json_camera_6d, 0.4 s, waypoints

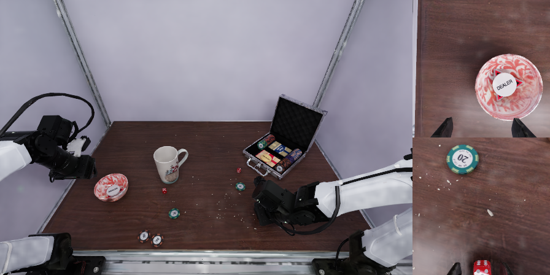R 194 253 680, -15 30 94, 96 -18 22, 39. L -400 121 642, -1 45 89, 100 -2 2, 57. Camera 652, 0 -77 -63
{"right": {"position": [0.194, 0.253, 0.680], "rotation": [-0.239, -0.935, 0.262, 0.959, -0.185, 0.216], "gripper": 0.039}, "left": {"position": [-0.400, 0.121, 0.642], "rotation": [-0.027, -0.893, 0.449, 1.000, -0.020, 0.021], "gripper": 0.057}}

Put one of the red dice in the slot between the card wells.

{"right": {"position": [0.194, 0.252, 0.680], "rotation": [-0.239, -0.937, 0.256, 0.960, -0.187, 0.209], "gripper": 0.003}, "left": {"position": [-0.400, 0.121, 0.642], "rotation": [-0.026, -0.893, 0.450, 1.000, -0.019, 0.020], "gripper": 0.056}}
